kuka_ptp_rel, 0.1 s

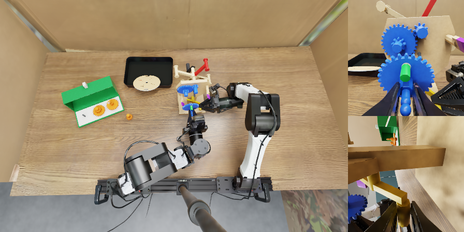R joints -2 134 84 -64 -76 -24, 368 -95 64, -7 97 -23, 1 -23 -97, 14. L joints -66 114 43 72 -73 2, 303 -39 157, 99 11 -1, 11 -99 -5, 16. Camera 33 34 893, 33 1 -94, -1 -100 -1

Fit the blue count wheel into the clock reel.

R: GRIP(0.0)
L: PTP_REL {A1 0.22, A2 0.36, A3 0.36, A4 0.11, A5 0.36, A6 0.21}
L: GRIP(1.3)
